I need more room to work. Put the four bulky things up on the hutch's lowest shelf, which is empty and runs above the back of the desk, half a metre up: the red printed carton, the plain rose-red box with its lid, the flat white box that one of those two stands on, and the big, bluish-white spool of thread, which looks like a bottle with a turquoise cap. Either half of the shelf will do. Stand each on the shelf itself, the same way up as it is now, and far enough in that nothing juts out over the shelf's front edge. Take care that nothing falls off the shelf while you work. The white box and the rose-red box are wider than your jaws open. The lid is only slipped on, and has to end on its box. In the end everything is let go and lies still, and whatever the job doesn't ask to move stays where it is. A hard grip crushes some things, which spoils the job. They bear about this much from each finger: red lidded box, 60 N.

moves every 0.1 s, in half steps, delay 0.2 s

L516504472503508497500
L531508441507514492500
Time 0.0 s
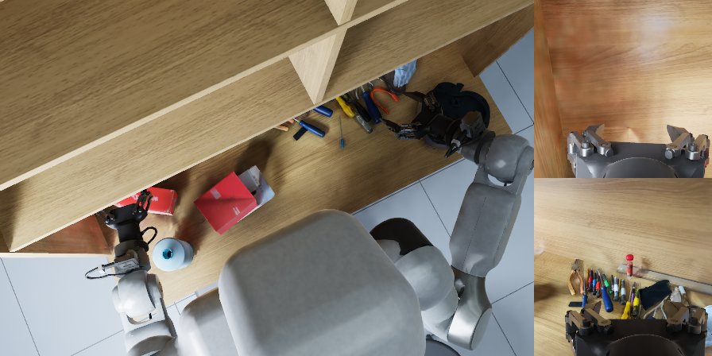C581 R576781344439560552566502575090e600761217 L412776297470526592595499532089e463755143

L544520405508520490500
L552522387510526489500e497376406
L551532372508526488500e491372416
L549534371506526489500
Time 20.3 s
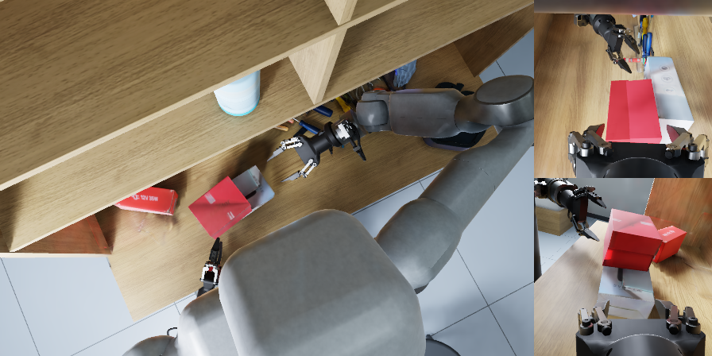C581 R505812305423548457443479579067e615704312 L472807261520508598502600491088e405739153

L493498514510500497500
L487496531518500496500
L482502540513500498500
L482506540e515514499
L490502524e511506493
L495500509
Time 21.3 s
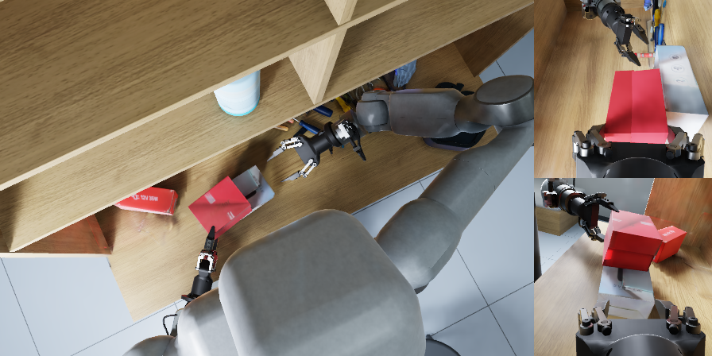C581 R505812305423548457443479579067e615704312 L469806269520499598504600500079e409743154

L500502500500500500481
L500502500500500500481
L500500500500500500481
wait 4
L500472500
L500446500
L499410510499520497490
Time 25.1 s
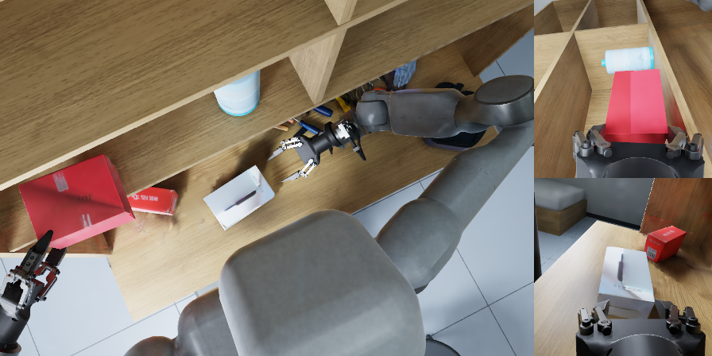C581 R505812305423548457443479579067e615704312 L421682260545499589497600503080e443623150

L489504500e491508490
L497496501
hold
hold
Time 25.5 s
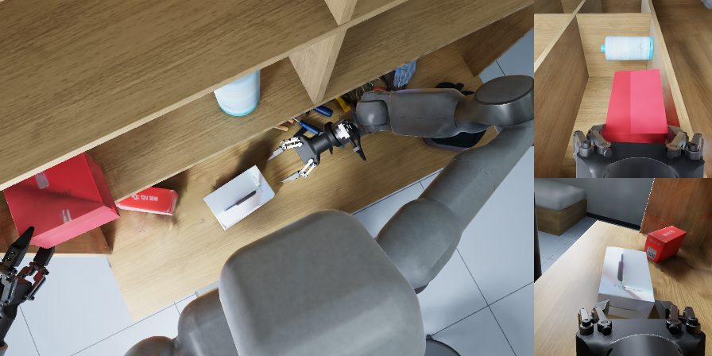C581 R505812305423548457443479579067e615704312 L415684261542500591504600498080e438623152

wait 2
L499516497
L497534497
L497536497
L496526499
L498514499
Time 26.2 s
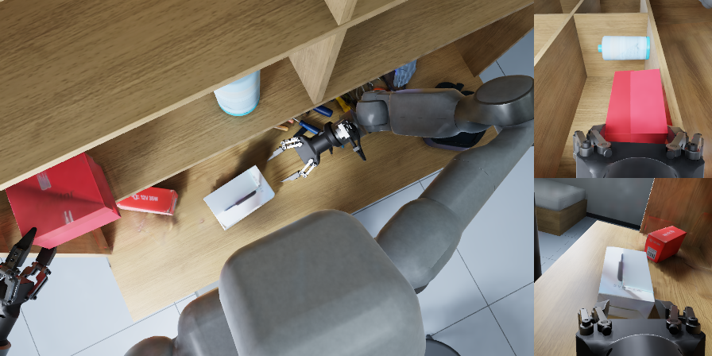C581 R505812305423548457443479579067e615704312 L415688261543500591504600499080e435625151

L501506498
hold
hold
L500502500500498500514
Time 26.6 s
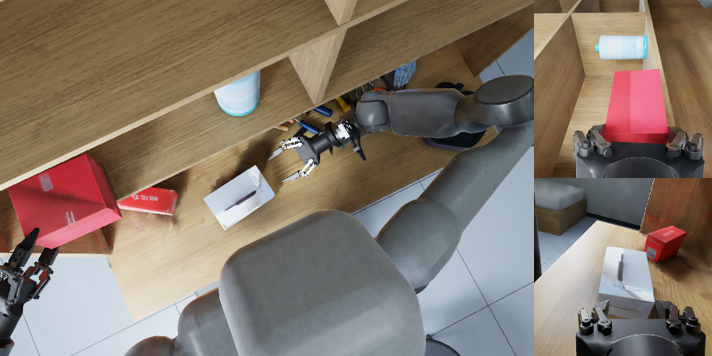C581 R505812305423548457443479579067e615704312 L415689261542499591504600499080e433626151

L500502500500498500510
L501502498500500500508
hold
hold
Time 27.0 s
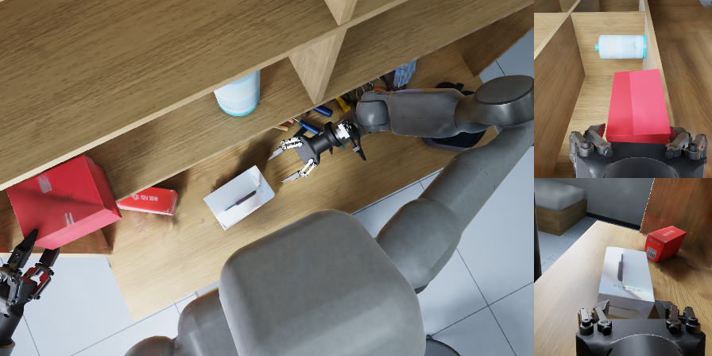C581 R505812305423548457443479579067e615704312 L415690261542499591504600499087e433626151

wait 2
L502500475
L505500451
L523484464
L543468487
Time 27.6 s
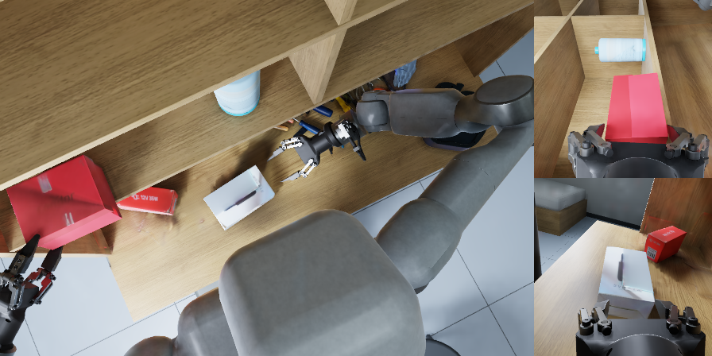C581 R505812305423548457443479579067e615704312 L416690257543500590504600499088e436626150

L567458515
L573454534
L553472538
L525490532e508494507
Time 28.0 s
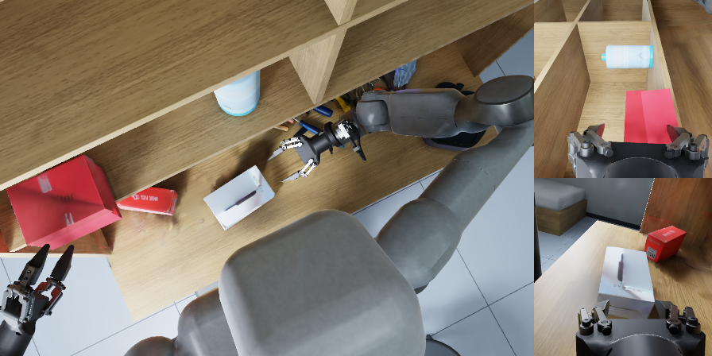C581 R505812305423548457443479579067e615704312 L426681257541499591504600500088e448623150

L496498537e473500505
L481498542
L471502547
L468504548
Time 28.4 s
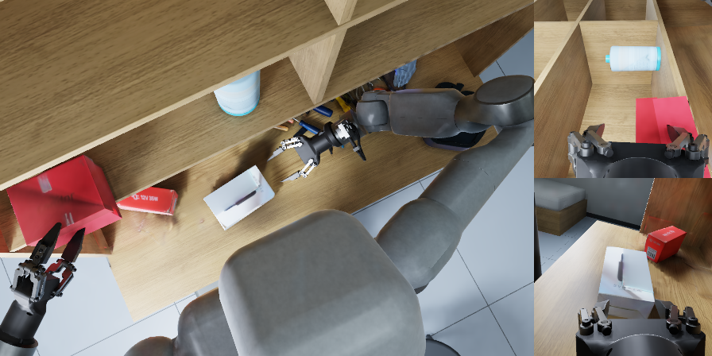C581 R505812305423548457443479579067e615704312 L426680265542499591504600500088e448620154

L471504545
L475502542
L485502524
L495502507e492504497
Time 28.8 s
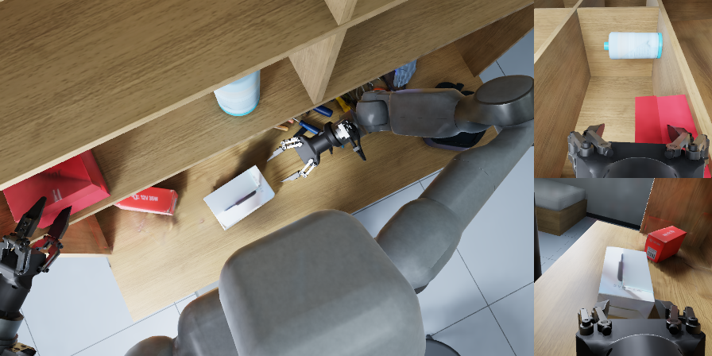C581 R505812305423548457443479579067e615704312 L421680273542499591504600499088e439618159

Le501504492
hold
hold
hold
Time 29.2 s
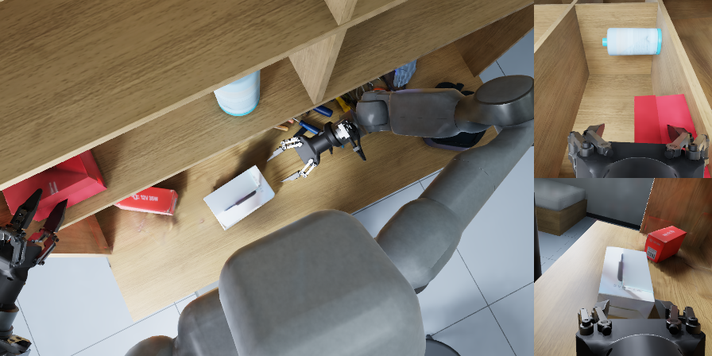C581 R505812305423548457443479579067e615704312 L420680275542499591504600499088e437619159

L502500465
L504500429
L498496427
L500496441
L500498468
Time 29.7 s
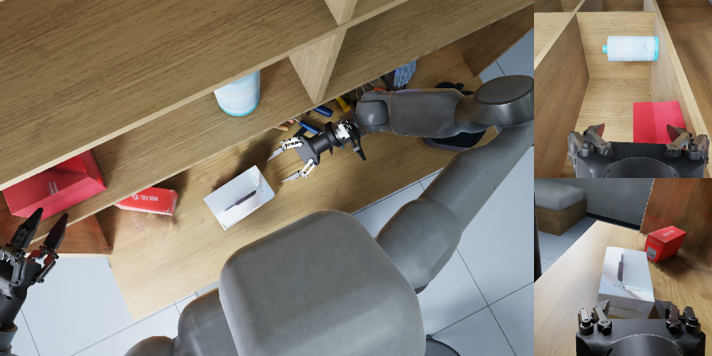C581 R505812305423548457443479579067e615704312 L420680265542500591504600498088e442621154

L497500490
hold
hold
R494532498
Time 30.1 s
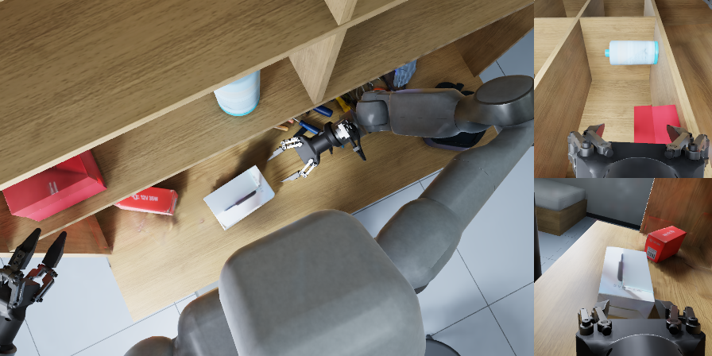C581 R505812305423548457443479579067e614705313 L420680261542500591504600499088e445622151

R489562494
R483568481
R478558473
R473536474e482536502
R473518476e495528496
